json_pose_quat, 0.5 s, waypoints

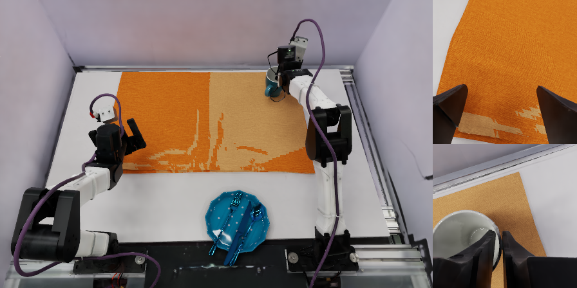R 635 -269 105, 78 -29 -55, -35 -94 0, 8. L 368 293 97, 87 11 -47, 23 -95 19, 85. Camera -168 11 964, 51 -1 -86, -1 -100 1
{"right": {"position": [0.635, -0.269, 0.105], "rotation": [0.085, 0.866, -0.156, 0.467], "gripper": 0.008}, "left": {"position": [0.368, 0.293, 0.097], "rotation": [0.024, 0.845, 0.149, 0.513], "gripper": 0.085}}

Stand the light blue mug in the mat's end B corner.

{"right": {"position": [0.636, -0.268, 0.105], "rotation": [0.085, 0.866, -0.150, 0.470], "gripper": 0.036}, "left": {"position": [0.368, 0.292, 0.097]}}
